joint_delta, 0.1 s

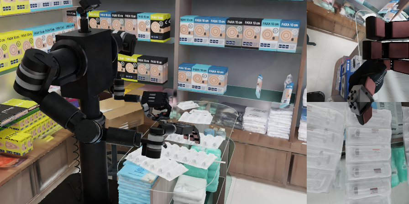R joints 150 -89 -123 -27 101 64 -89, 537 -77 37, -64 55 -53, 76 40 -51, 117, tips -37 84 168, 77 208 224, 75 236 199, 64 257 170. L joints 98 80 127 111 81 -48 129, 334 335 25, 59 -42 -69, -60 -80 -3, 0, tips -22 -99 154, -11 -131 146, -20 -99 81, -18 -118 57. Camera 995 -1610 873, -32 88 -34, 94 35 0

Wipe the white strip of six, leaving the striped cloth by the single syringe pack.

R500499500503500499497500t500500500i500500500m500500500r500500500 L494505495507496505512500t500500501i500500500m500500500r500500500
